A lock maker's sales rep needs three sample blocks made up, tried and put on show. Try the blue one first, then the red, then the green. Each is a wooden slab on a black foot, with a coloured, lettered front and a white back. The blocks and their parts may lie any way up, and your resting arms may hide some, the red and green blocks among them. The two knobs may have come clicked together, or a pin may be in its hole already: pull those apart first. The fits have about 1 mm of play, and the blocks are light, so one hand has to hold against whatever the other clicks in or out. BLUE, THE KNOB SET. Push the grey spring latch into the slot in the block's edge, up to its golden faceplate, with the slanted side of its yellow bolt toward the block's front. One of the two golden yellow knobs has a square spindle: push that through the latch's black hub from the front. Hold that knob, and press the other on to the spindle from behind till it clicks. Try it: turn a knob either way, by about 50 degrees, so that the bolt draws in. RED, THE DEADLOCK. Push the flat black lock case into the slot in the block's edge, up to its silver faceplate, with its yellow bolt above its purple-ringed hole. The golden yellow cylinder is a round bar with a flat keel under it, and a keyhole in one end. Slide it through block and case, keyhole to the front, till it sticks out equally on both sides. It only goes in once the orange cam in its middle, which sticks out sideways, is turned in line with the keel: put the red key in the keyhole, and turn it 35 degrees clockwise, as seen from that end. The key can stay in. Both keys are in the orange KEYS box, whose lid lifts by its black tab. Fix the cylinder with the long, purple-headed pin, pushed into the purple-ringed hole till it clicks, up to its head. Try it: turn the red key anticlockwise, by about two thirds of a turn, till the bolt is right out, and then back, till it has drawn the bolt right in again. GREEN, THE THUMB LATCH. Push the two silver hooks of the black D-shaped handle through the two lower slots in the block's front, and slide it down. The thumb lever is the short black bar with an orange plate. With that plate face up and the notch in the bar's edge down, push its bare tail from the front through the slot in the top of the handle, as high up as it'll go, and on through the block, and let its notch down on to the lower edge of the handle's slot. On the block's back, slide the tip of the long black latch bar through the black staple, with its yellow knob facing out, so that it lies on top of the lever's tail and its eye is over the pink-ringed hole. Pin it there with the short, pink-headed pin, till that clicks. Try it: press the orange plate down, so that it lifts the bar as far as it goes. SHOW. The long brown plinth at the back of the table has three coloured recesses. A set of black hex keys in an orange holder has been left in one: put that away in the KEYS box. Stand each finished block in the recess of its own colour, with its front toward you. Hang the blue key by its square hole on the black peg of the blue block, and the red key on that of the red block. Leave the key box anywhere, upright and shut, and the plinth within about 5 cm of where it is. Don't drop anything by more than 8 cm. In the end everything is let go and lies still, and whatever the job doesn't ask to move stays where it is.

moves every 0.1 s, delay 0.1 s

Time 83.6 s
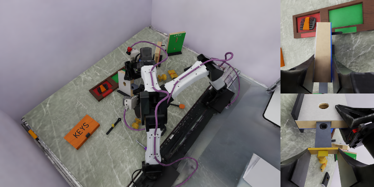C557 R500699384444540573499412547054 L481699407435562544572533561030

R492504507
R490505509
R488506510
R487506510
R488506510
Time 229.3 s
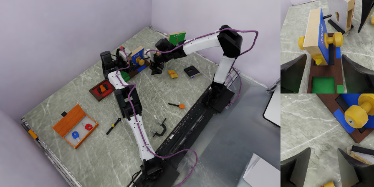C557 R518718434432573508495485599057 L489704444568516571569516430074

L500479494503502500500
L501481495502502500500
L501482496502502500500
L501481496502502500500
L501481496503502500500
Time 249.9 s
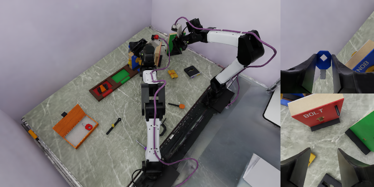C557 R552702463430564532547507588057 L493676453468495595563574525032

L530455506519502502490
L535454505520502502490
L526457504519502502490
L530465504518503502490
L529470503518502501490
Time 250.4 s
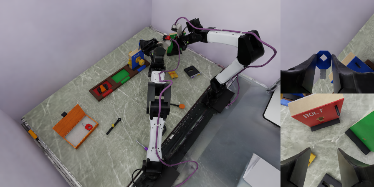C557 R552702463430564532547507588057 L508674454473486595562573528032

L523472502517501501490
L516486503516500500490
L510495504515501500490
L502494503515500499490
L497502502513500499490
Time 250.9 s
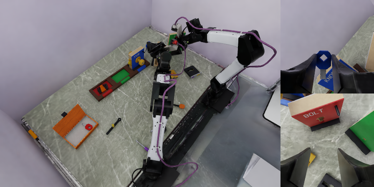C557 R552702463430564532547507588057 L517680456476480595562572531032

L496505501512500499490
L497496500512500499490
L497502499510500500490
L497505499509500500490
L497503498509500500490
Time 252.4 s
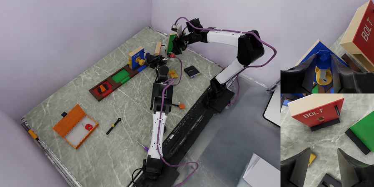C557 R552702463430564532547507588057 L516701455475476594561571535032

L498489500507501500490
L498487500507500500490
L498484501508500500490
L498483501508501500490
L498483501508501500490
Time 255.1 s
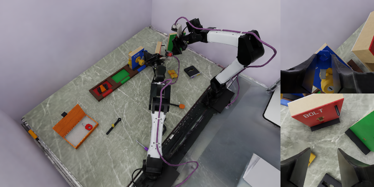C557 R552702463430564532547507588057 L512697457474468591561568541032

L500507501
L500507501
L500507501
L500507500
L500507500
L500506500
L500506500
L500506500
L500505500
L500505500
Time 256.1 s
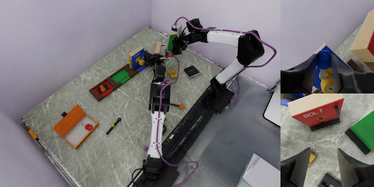C557 R552702463430564532547507588057 L512697457475469592560569540032

L500505500
L500505500
L500505500
L499505500
L499504500
L499504500
L499504500
L500504500
L500504500
L499504500
L499504501
L498504502
L497504503
L495505505
L494505506
L492506507
L491505506
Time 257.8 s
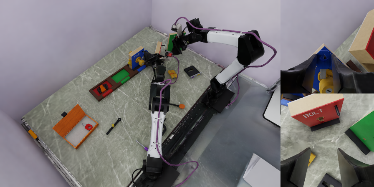C557 R552702463430564532547507588057 L513698458476468592560569540032

L489504505
L489504504
L489505503
L489506503
L490506502
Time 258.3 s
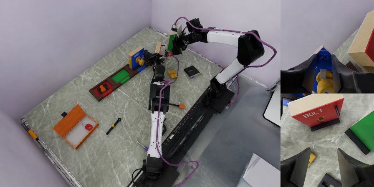C557 R552702463430564532547507588057 L513698459476468592560569540032

L490507502
L490507502497499499490
L490507502497499499490
L491507502497499499490
L491506502
L492507501
L493506500
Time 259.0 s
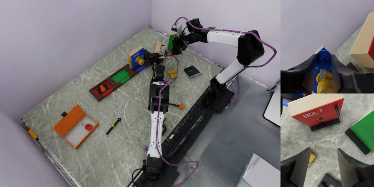C557 R552702463430564532547507588057 L511699460476469592561569539032

L499497498
L506497497
L505497497
L505497497
L505497497
L504497497
L502497498
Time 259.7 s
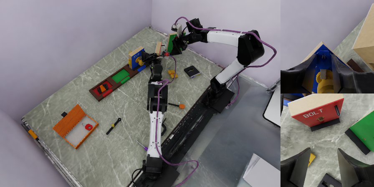C557 R552702463430564532547507588057 L509700460475471593561570538032

L501497498
L501497498
L501497499
L500498500
L500498500
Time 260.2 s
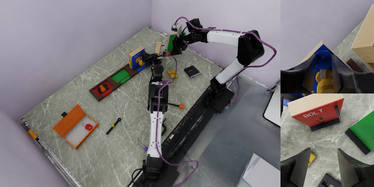C557 R552702463430564532547507588057 L509700460474470592561569539032

L500498500
L501498501
L501498501
L501498501
L501498501
L501499500
L501501500
L501501500500500500514
L501501500500500500510
L501501500500500500510
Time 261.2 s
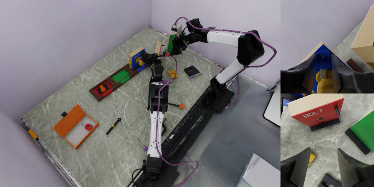C557 R552702463430564532547507588057 L509701460474472592560570539037

L501494500503501500500
L503486501506502500500
L504484501506503500500
L504485501506503500500
L503486500506502500500
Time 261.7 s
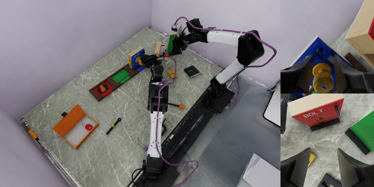C557 R552702463430564532547507588057 L508705459472476593560571537042

L503487501505502500500
L503490501504502500500
L502493501
L501495501
L501496501
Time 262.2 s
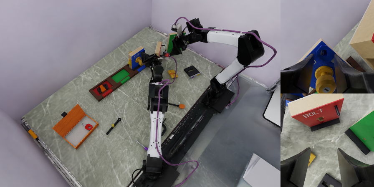C557 R552702463430564532547507588057 L509702459474471592560570539042

L500497501
L500498501
hold
hold
hold
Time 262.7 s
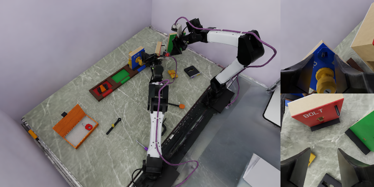C557 R552702463430564532547507588057 L509701459474470592561569539042

hold
L504501498
L508501495
L509501488500501498500
L510500482500501496500
L509497477500501492500
L507483476502502487500
L503468477506501484540
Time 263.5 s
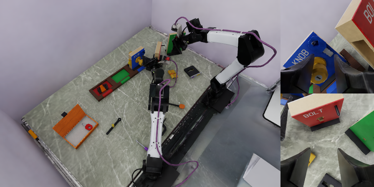C557 R552702463430564532547507588057 L512708456476477594563570534042

L500462477507501481540
L498467477507500480537
L498477475505501480511
L498484472504500479506
L498486469503501477500
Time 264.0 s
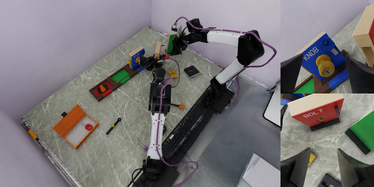C557 R552702463430564532547507588057 L512701449473478594576556534090

L494485465503500475500
L491482463504499473500
L478488467501497475500
L465497473497495477500
L454509481493494482500
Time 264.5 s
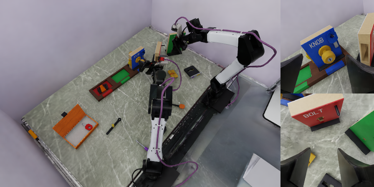C557 R552702463430564532547507588057 L510697438470484594588533534090

L447519485489493486500
L451523488488494489500
L458524486487495490500
L461521485487496490500
L462517484488496491500
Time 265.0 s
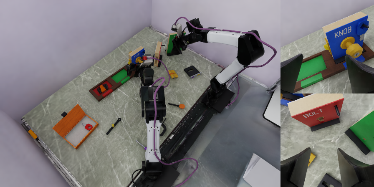C557 R552702463430564532547507588057 L490702434459498591589523540090

L460515481489496490500
L460515479489496490500
L461515478489496489500
L462515475490495489500
L464514474490495488500
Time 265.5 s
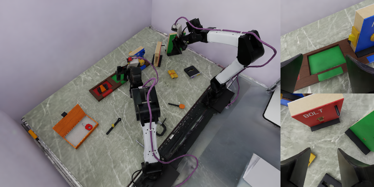C557 R552702463430564532547507588057 L473709429453515587588518544090

L465513473491494488500
L477508479493496490500
L478507477493496490500
L477506475494495489500
L471505471494494488500
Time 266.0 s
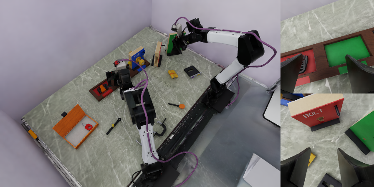C557 R552702463430564532547507588057 L460716421450530581586512549090

L476501476496494491500
L478500476496494491500
L485500479496495491500
L488498480497496491500
L487495481498496492500
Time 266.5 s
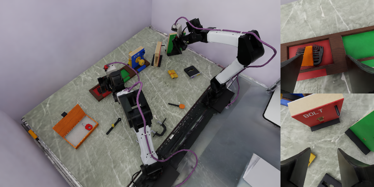C557 R552702463430564532547507588057 L451720412448542575584506555090

L486493483499496494500
L489491487499497496500
L493491490500498496500
L495489491500498497500
L494488492501498497500
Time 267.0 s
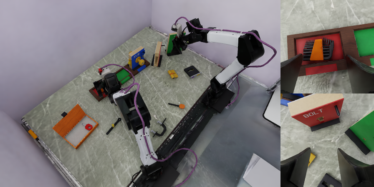C557 R552702463430564532547507588057 L446723407449548571582502558090

L492487491501497498500
L492487491501497498500
L493486493501497499500
L495486495
L497485498
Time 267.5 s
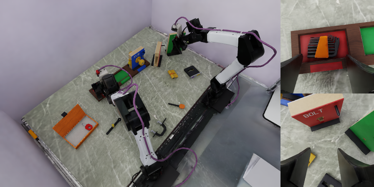C557 R552702463430564532547507588057 L445724404449551569580500559090

L498484498
L497484499
L497484499
L497485499
L497490499
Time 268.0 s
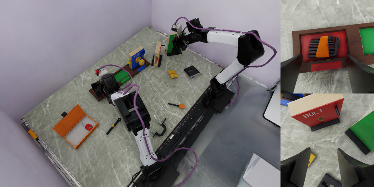C557 R552702463430564532547507588057 L445722404449551569580500560090

L498497499
L499503498
L500505498
L500504499
L500504499
L500504499
L501504500
L501503500
L501503500
L501503500
L499506502
L498508504
L495512508499500499500
L493516511
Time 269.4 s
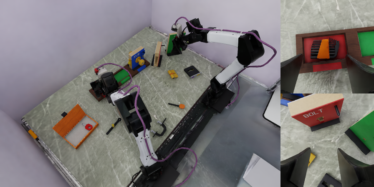C557 R552702463430564532547507588057 L444719404448549570580499560090

L492519511499500498500
L494521508498499497500
L495518506
L495515506
L496514505
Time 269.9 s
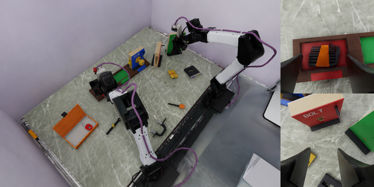C557 R552702463430564532547507588057 L441722408448550569579499561090

L496515504
L497516504
L497515503
L498513503
L498511502
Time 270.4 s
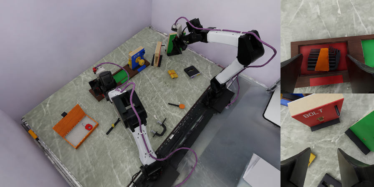C557 R552702463430564532547507588057 L440724410448550569579498561090

L498510501
L499510500
L499510500
L499511500
L500510500
L500506500
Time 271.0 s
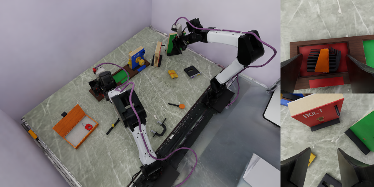C557 R552702463430564532547507588057 L440726410448551569579499561090

hold
L500497501
L500497501
L500498501
L500497501
L500498501
L499498501
L500497501
L500498501
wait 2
L500497500501500500500
L500497500
L499497500
L500497501
L500497500
L500497501
L500497501
L500497501
L500497501
L500497501
L500497500
L500497500
L499497500
L499497500
L499497500
L500497500501500500460
L500497500501500500460
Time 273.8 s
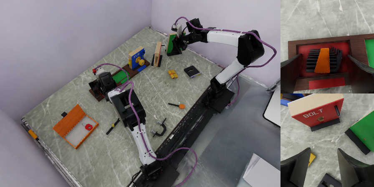C557 R552702463430564532547507588057 L440727410448551568579498561084

L500498500501500500460
L500498500501500500460
L500498500501500500460
L500498500501500500460
hold
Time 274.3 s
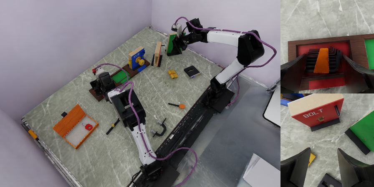C557 R552702463430564532547507588057 L440727410448551569579497561073

L500498500
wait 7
L501497499
L501494499
L499485494499499500490
L498477489498498499490
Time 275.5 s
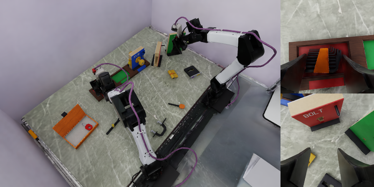C557 R552702463430564532547507588057 L440725410448550569579497561073

L495477475495496497490
L493480464492495495490
L493490460491495494490
L496501454488495493490
L500509451487495492490
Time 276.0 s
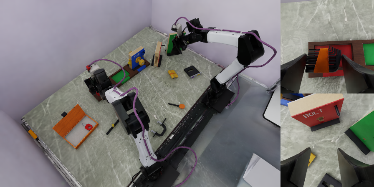C557 R552702463430564532547507588057 L435712402444550567576497565073

L503513452486495491490
L504510451487495491490
L504507450488495491490
L506508455489496492490
L508509454489496491490
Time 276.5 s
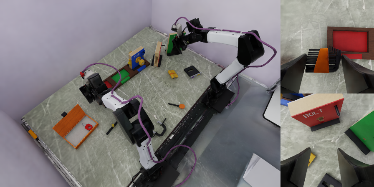C557 R552702463430564532547507588057 L434709385443559557570498571073

L510511453489496491490
L511513457489496491490
L513513454488496490490
L514512453488496490490
L515513455489496490490
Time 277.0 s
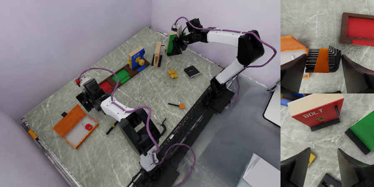C557 R552702463430564532547507588057 L434706370443565550565499576073

L517515451489495490490
L518515451489495489490
L518517453489496489490
L507522458493497491490
L496528463496498494490
